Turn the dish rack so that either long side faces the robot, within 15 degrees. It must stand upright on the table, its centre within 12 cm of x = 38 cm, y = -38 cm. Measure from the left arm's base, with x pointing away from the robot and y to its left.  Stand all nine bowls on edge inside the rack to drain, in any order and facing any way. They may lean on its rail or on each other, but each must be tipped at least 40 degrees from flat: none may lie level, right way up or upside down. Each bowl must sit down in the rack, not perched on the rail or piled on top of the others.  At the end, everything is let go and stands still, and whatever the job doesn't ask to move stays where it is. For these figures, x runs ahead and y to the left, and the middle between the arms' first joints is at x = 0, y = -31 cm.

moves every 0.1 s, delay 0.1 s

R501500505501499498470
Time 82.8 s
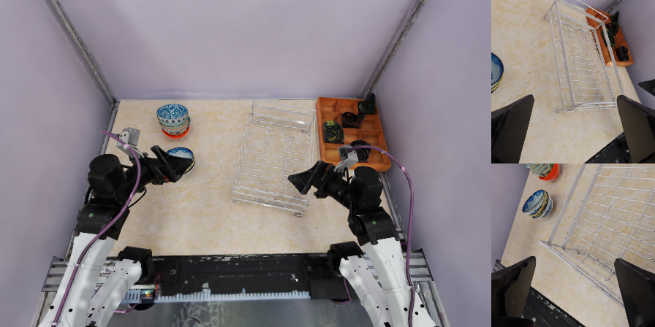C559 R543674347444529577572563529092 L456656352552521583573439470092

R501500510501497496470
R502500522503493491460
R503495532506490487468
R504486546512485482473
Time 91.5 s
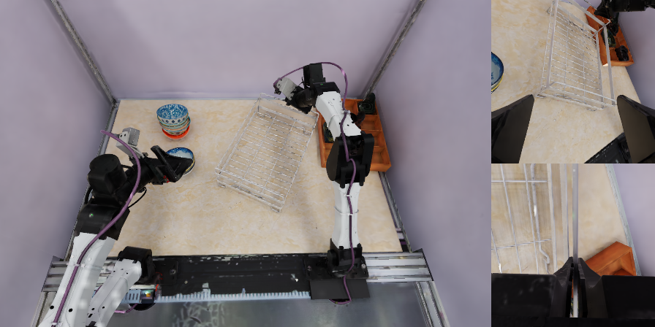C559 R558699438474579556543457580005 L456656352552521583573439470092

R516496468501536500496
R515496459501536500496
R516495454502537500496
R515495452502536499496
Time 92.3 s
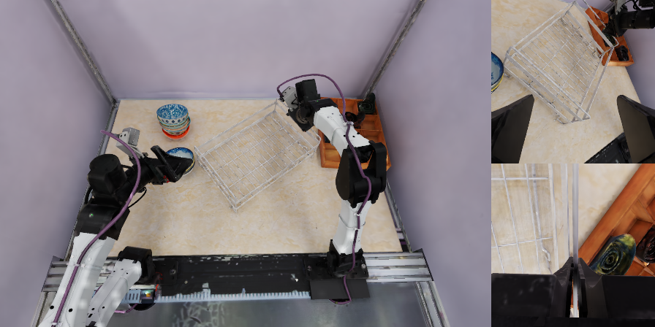C559 R563699414503581558575460552005 L456656352552521583573439470092

R514494460504526497496
R513494455504526497496
R512493454505525497496
R512493458505523496496
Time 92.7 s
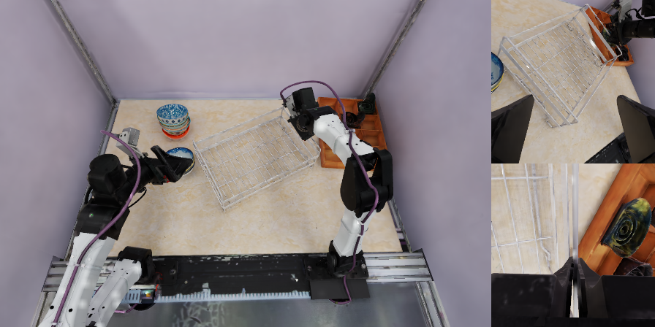C559 R564699403513582556583460539005 L456656352552521583573439470092

R512494459505522496496
R512493465505521496496
R512494468505519496496
R513494472505518495496
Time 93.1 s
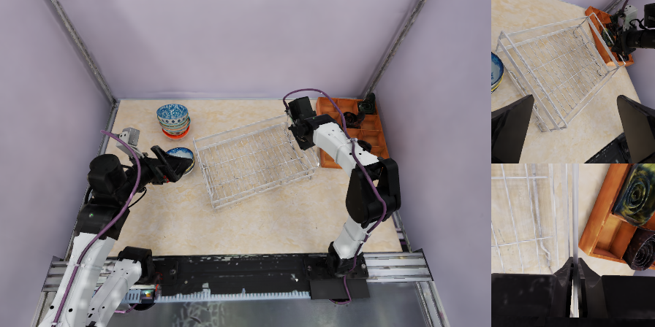C559 R564699392520582554587460528005 L456656352552521583573439470092

R513494476505516495496
R513494479505515495496
R513494481505513495496
R513494483505513494496
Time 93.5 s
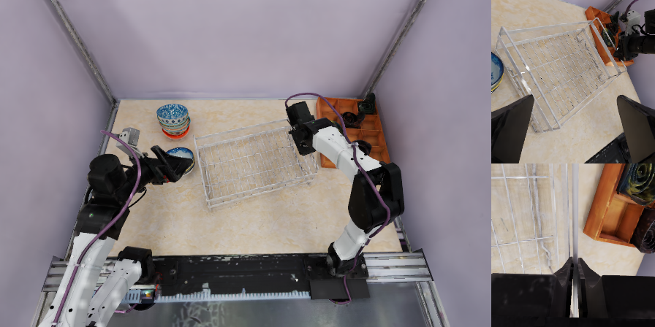C559 R564699386524582552589461521005 L456656352552521583573439470092

R513494484505512494496
R513494484505511494496
R514494484505511494496
R514494487505510494496
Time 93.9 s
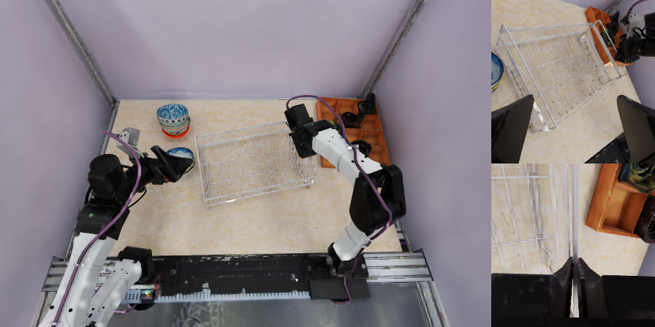C559 R564699383526582550590461517005 L456656352552521583573439470092

R513494490505509494496
R513494493505508493496
R513494493505507493496
R514494494505507493496
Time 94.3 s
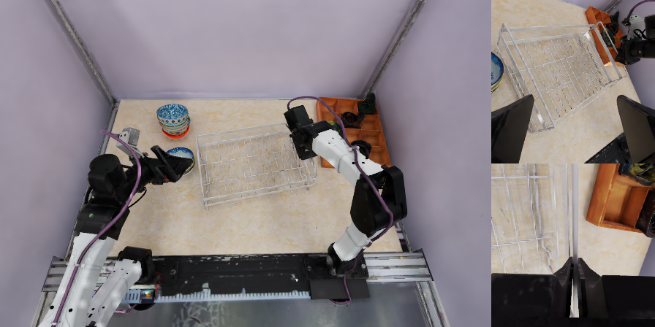C559 R564699381527582550591461515005 L456656352552521583573439470092

R514494494505507493496
R513494496505506494496
R512494499505505494496
R510494502504504494496
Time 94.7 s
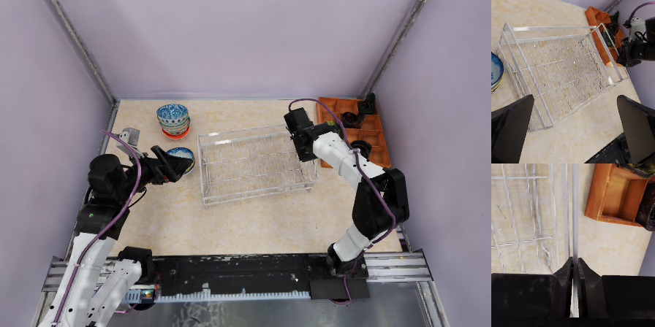C559 R565699379529582550591460512005 L456656352552521583573439470092

R509494504504503495496
R507494505503502496496
R506494506503501497496
R504494506503501497496
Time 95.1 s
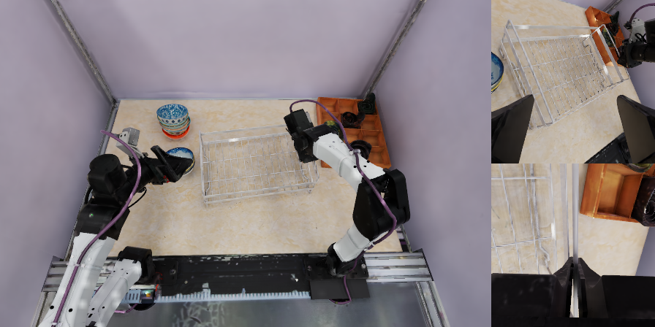C559 R566699378533580550590458510005 L456656352552521583573439470092

R503495506503501498496
R501495506
R500496505
R499497505
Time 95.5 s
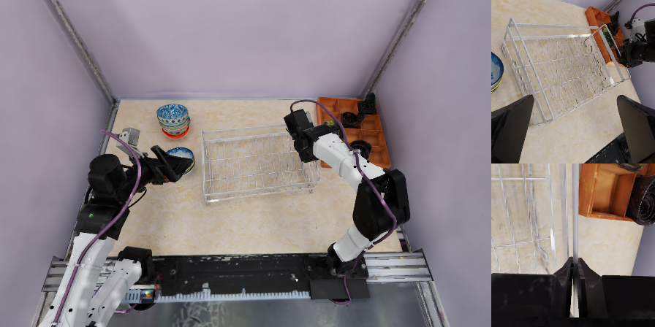C559 R567699379535579550589455508005 L456656352552521583573439470092

R498497505
R498497505
R497498505
R497498505
R497498505
R498498504
R497498504
R497498504
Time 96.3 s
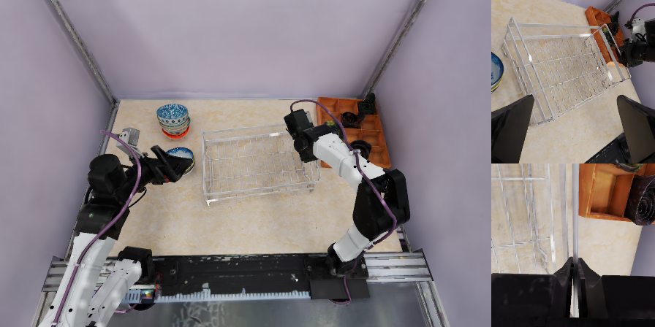C559 R568698379536579551589454508005 L456656352552521583573439470092

R498498504
R498498503
R498498503
R497499502
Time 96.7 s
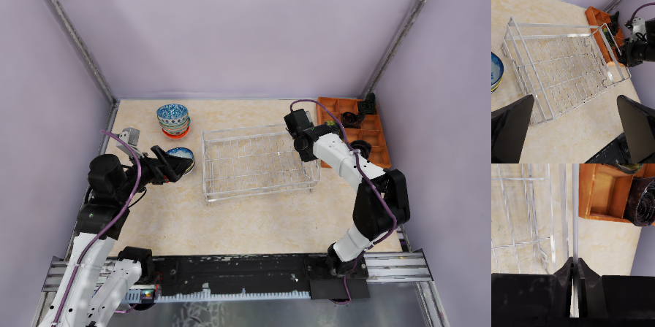C559 R568698379536578551589454508005 L456656352552521583573439470092

R498499502
R498500501
hold
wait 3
R499501501500500501526 L497500503498499501460
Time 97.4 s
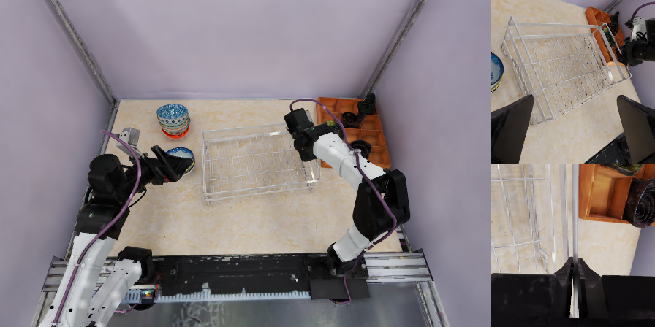C559 R568698380535578551589454508005 L456656352552521583573439470092

R499501501500500501526 L495500506496498502460
R499502499499499500522 L489502511492496505460
R502512485491497498500 L483500516490494507473
R504518479487497497500 L476505521486492510478
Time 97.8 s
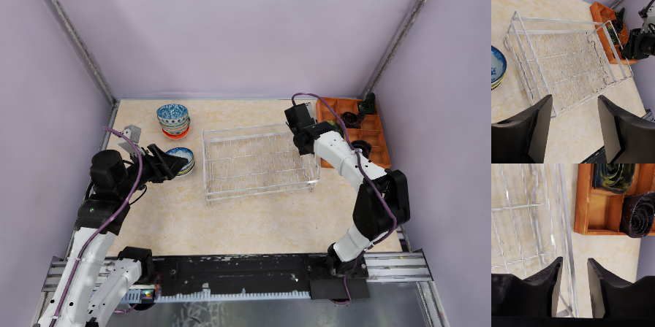C559 R566694385534573559590457500030 L455658354550527582575438475043

R505518479487497497500 L473514523482490512489
R503514480488497497500 L469528526476488515500
R500510483490497498500 L466538526472487517500
R497501488492497499500 L463548525471486518500
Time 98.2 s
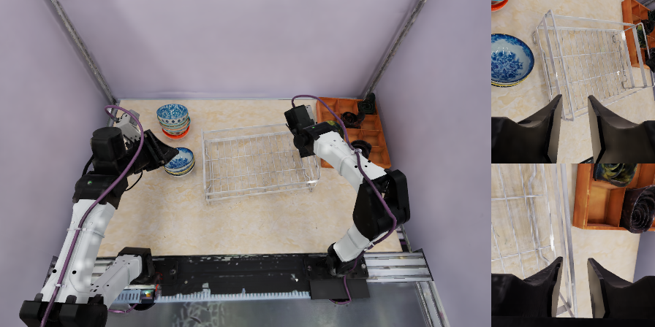C559 R567695383535575555590456503030 L448662363538548579582443495027

R494493492495496500500 L461554523471485519500
R494482496498494503500 L462553521473486518500
R493471500501491506500 L462551522475487518500
R497459503505486510500 L463543522478488516500
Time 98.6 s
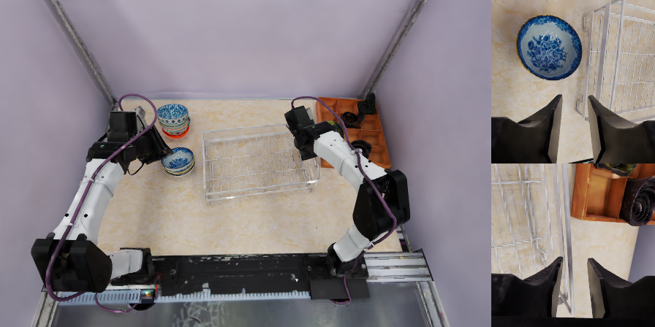C559 R567695380535578552589455506030 L438680373519575563589459522027

R502450504508482513500 L465536520481489514500
R510443505511477517500 L470525516486491512500
R513441508513473520500 L474518512489493510500
R512441511515468522500 L480511507492495507500
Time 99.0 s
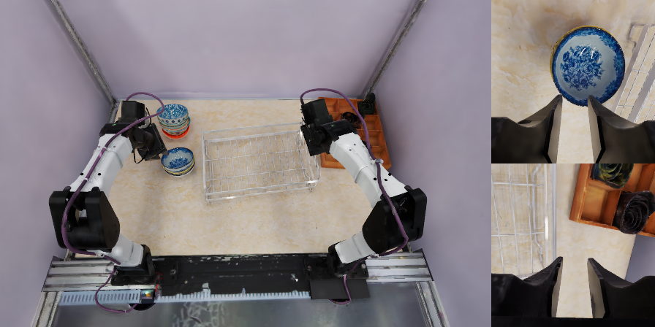C559 R571684380519578559593465515030 L430694380504588547590476537027

R508440514517464524500 L484505505494497505500
R503438515518461524500 L488501501496498504500
R499436514520459525500 L491498499498499503500
R496439511520457525500 L493496497
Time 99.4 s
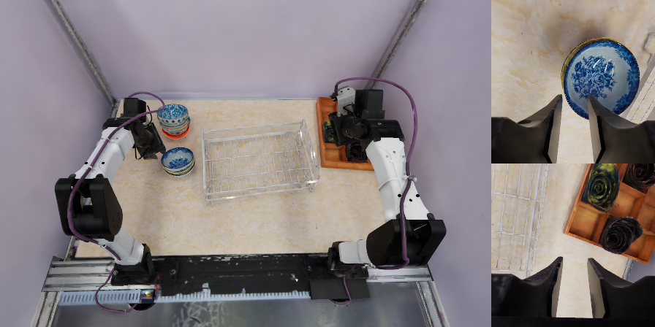C559 R581669383490571570594483531030 L427697382499590543589481541027

R495447508519456525500 L494496498
R495460506516457524500 L494496498
R494468503514459524500 L495496498
R492473499513464522500 L495496498
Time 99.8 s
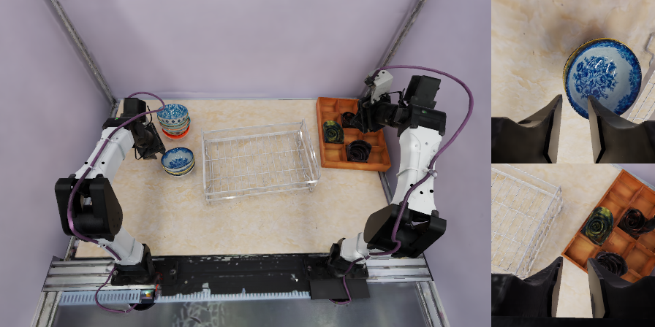C559 R588655388457554572584494555030 L426697382498591542589482541027

R490475497513468521500 L497497499
R488480494512474518500 L499498499
R487484493510479515500 L500499499
R486486492508485512500
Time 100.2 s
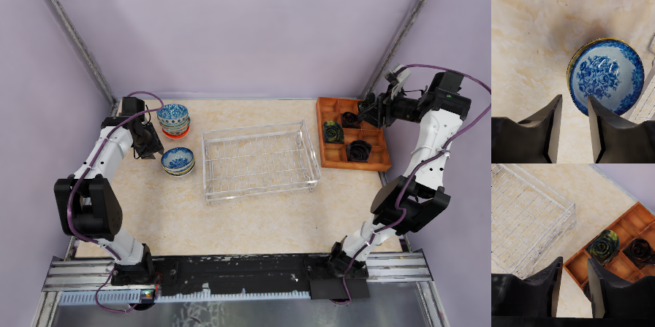C559 R591651390434541563569500573030 L425696382497591542589484542027

R486486493506490510500
R487487495505493508500
R489487497504495507500
R491487498504496507500
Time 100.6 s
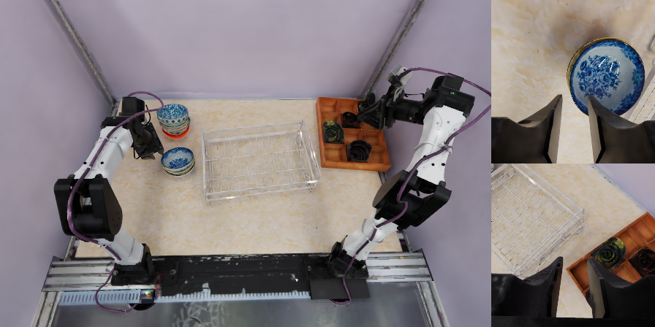C559 R590651389428537559564501577030 L425696381497591541589484542027

R491487499504496507500
R492489499504496507500
R494493500503497505500
R497497500501498504500
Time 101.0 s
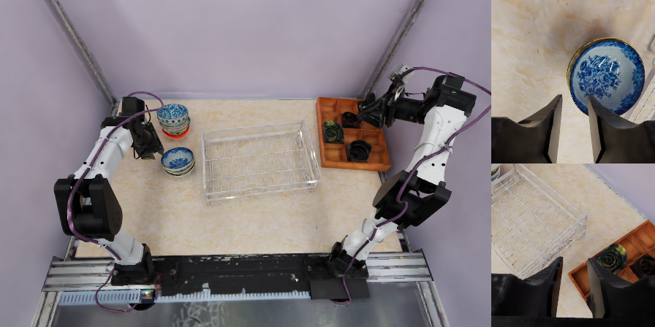C559 R588648388425533558561501579030 L425696381497591541589484542027

hold
hold
hold
hold
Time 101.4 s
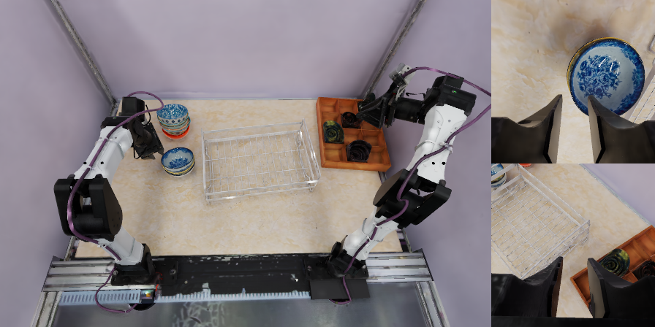C559 R588647388423530557560502580030 L425696381497591541589484542027

hold
L500502501
L499505502
L498512504501500500500
L497518506502500500500
L497519504
L497522502
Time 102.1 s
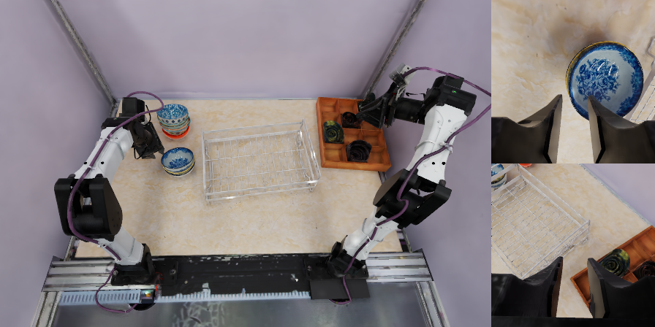C559 R588647388423530557560502580030 L425697382497590543589483541027

L498521502
L499521502501500500500
L500521500
L501520500
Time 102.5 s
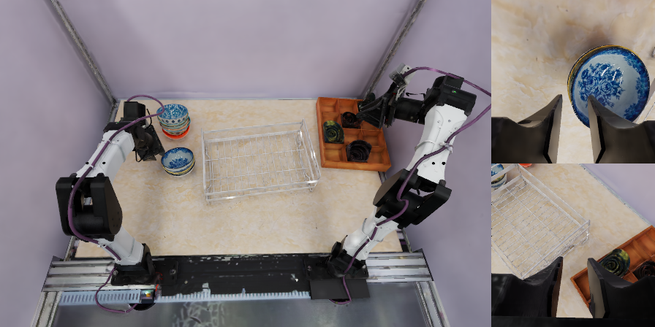C559 R588647388423530557560502580030 L425701383497590544589483541027

L502518500
L502516499
L502516498
L503516498
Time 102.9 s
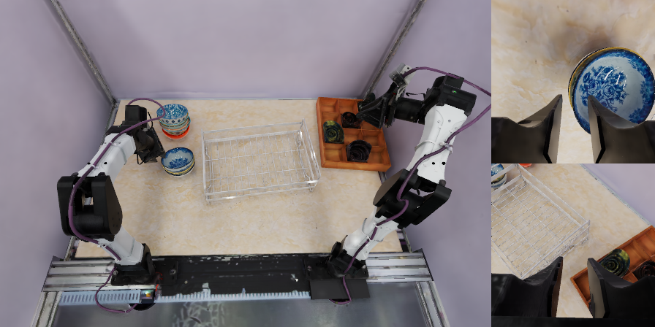C559 R588647388423530557560502580030 L425704383497589545589482541027

L502514498
L502512498
L501511498
L501511498
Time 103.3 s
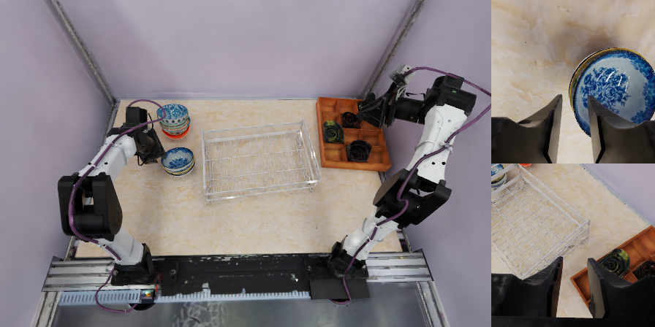C559 R588647388423530557560502580030 L425705383497589546589482541027

L501511497
L501511497
L501510497
L501507499
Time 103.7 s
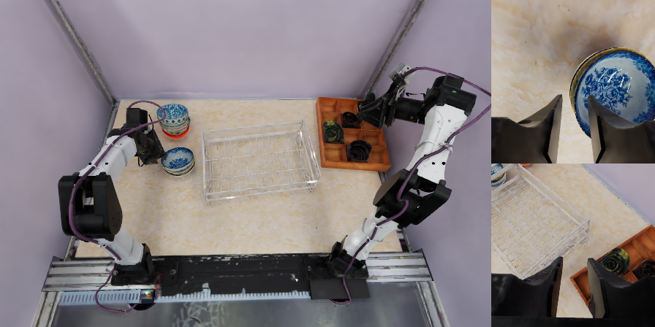C559 R588648388424530557560502580030 L425706382497589545589482541027

L501504500
L501502500
hold
hold
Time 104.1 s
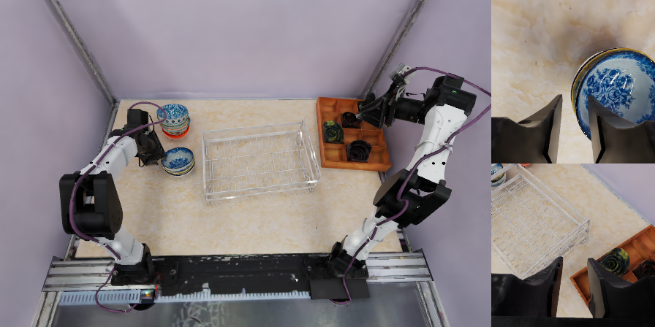C559 R588648388424530557560502580030 L425707382497590544589483541027

hold
L500500500499500500474
L500500500499500500474
L500500500499500500485
hold
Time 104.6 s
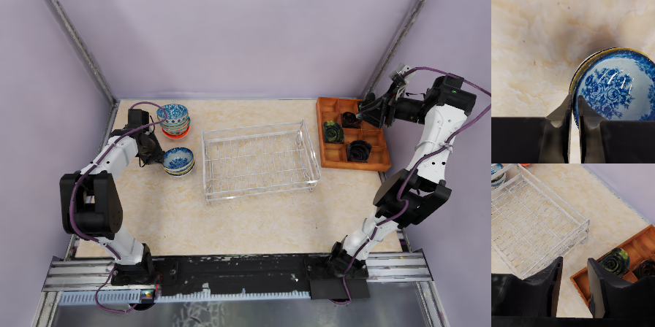C559 R588648388424530557560502580030 L426708382497590544589483541004

hold
hold
hold
hold
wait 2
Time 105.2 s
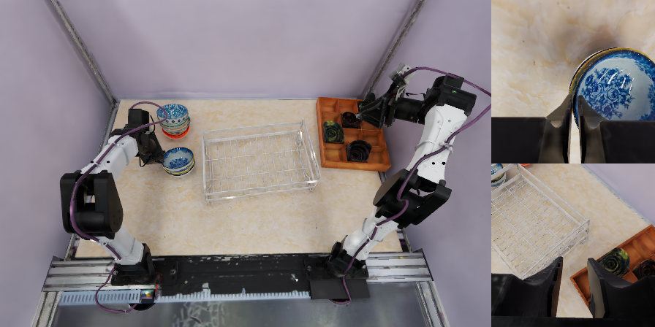C559 R588648388424530557560502580030 L426708383497590544589483541004

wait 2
L500497499
L500495500
L500488501
L499482502
L499469503
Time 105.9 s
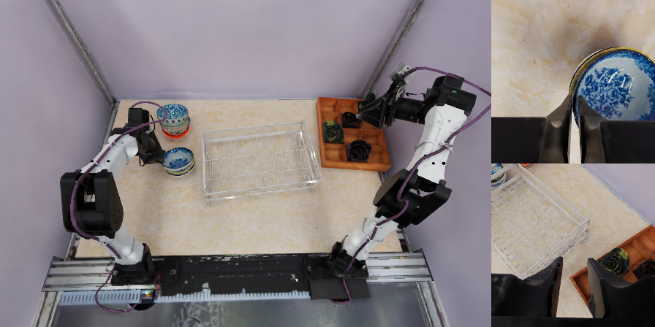C559 R588648388424530557560502580030 L426707382497591542589483542004

L499459505503500500497
L500445507505501500498
L502435506507502499498
L506428504508504499498
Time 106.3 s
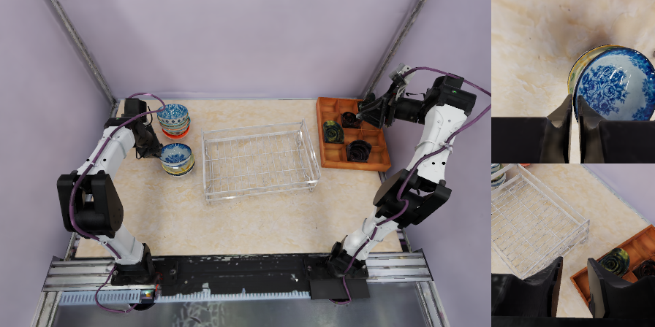C559 R588648388424530557560502580030 L425697384495591542589485542004

L510425502509506500498
L521429500511510501498
L531434500513514503498
L546447501515519504498
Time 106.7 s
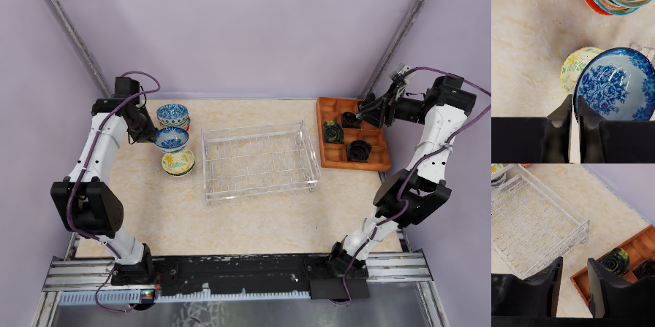C559 R588648388424530557560502580030 L427678387495587548591484538004

L555453504518521505498
L565460510522524507498
L571461516525526507498
L576459524530527507498
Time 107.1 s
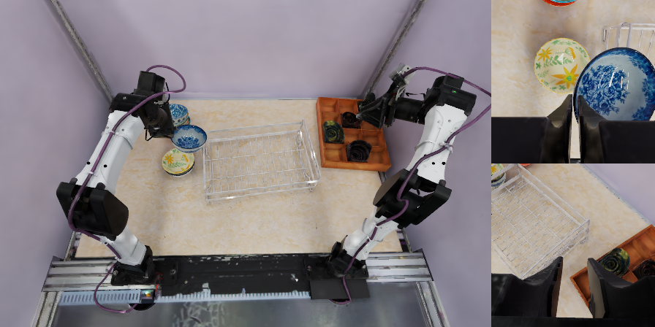C559 R588648388424530557560502580030 L445672386501584554598489515004

L578459529532527506498
L579461533532527506498
L581465536531527506498
L583466538531527506498
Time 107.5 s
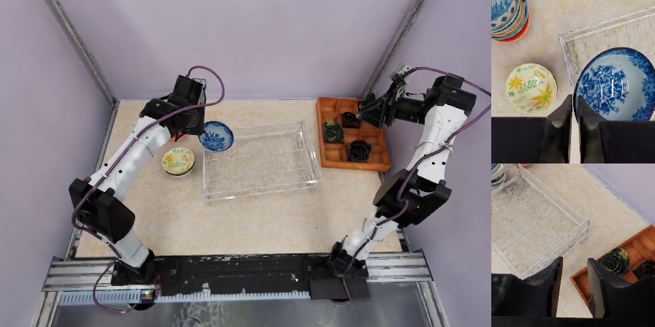C559 R588648388424530557560502580030 L469668389512574566599499484004

L584464537531528505498
L583461534532527504498
L582459532532527502498
L578463529530525501498
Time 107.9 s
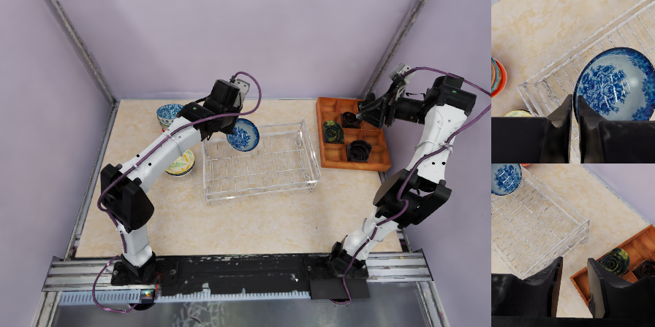C559 R588648388424530557560502580030 L494670396525565572589514456004

L574468527528524500498
L568476524526521499498
L564482521524519497498
L560488517522517495498
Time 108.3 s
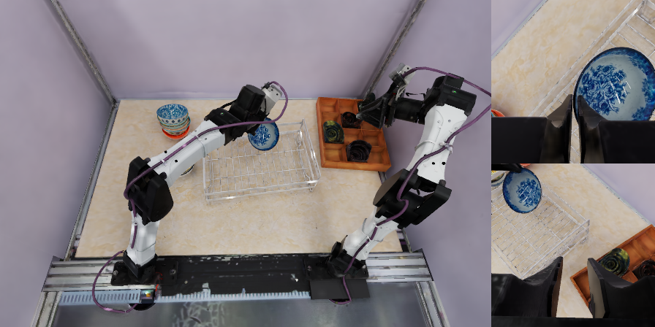C559 R588648388424530557560502580030 L514673401536557574575529441004

L558491515521515494498
L554490514519513492498
L550490513518512491498
L543488511516511491498
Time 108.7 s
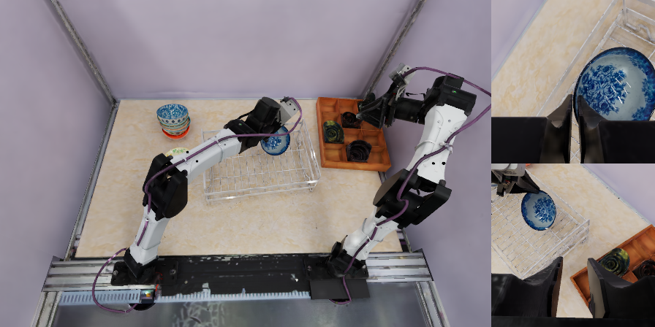C559 R588648388424530557560502580030 L527684403543553573565538434004

L539484511516509490498
L532477510514508490498
L528472508513507489498
L522468507512505489498
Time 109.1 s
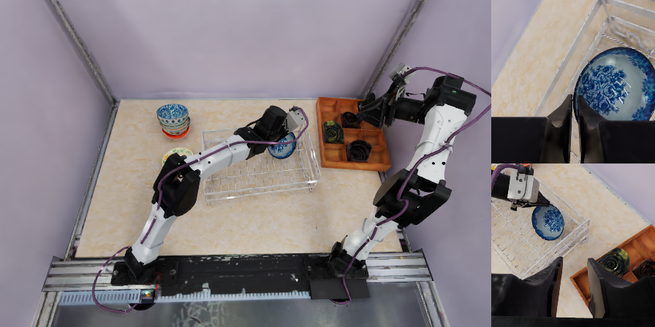C559 R588648388424530557560502580030 L534691404547551573560542432004

L519465506511504489498
L517466505510504490498
L516467505509504490498
L515468505509504490498
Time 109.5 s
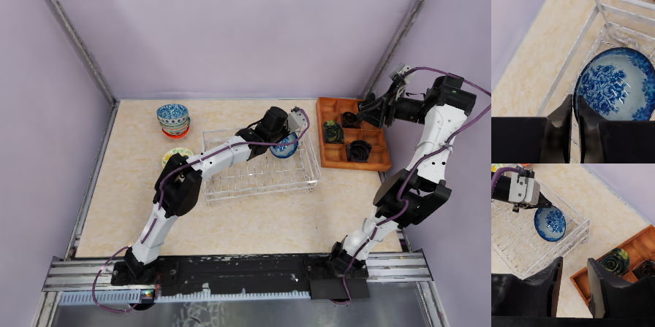C559 R588648388424530557560502580030 L535691405548549573560543432004

L515467505509503490498
L514468505508503491498
L511472504507502492498
L509475503506502493498
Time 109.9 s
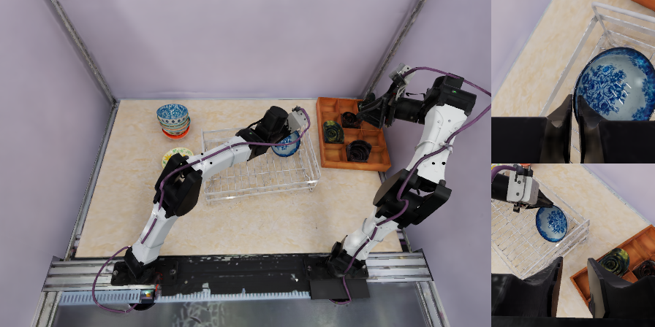C559 R588648388424530557560502580030 L537689405551545573560543432004

L506477504505501494498
L503482503504500495498
L500485502503499497498
L499488501
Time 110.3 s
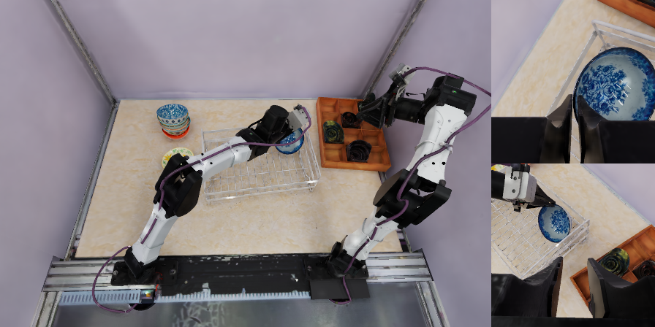C559 R588648388424530557560502580030 L539686406554540574560543433004

L498491500
L498492500
L498492499
L498493499
L498493499
L498494499
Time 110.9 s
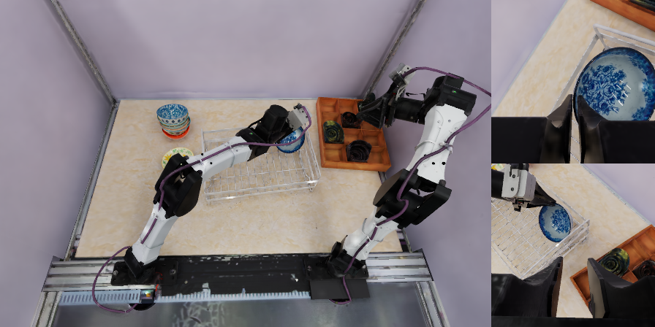C559 R588648388424530557560502580030 L539685406554539574561543433004

L499497499
hold
L499505500
L499506501
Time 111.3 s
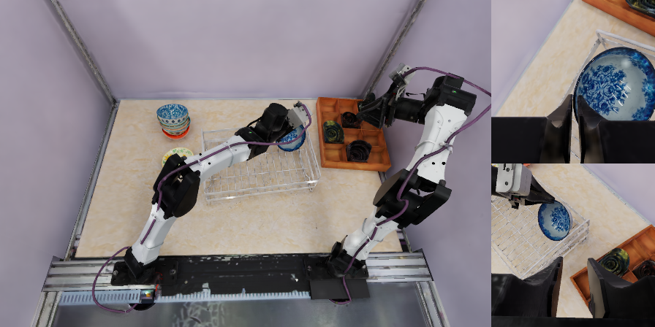C559 R588648388424530557560502580030 L539682406555538575561543434004

L499505501
L499505501
L499505501
L499505500
L499505500
L499505500
L499507501498501500498
L499510503
L499516506497502498498
L500521507496502497498
L501526510496502496498
L500532513495502496498
L500533511495501497498
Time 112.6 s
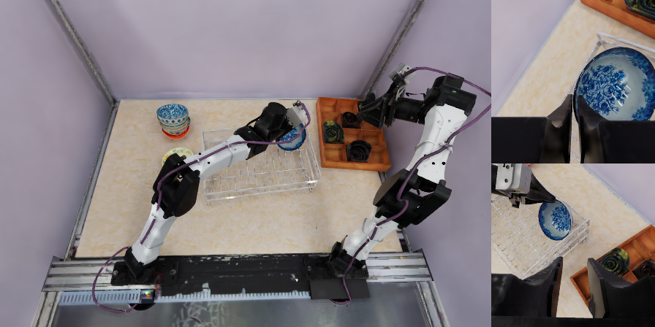C559 R588648388424530557560502580030 L539681407556536574561542433004

L502540510495501499498
L504543508495501500498
L505543506495502500498
L504541506495501500498
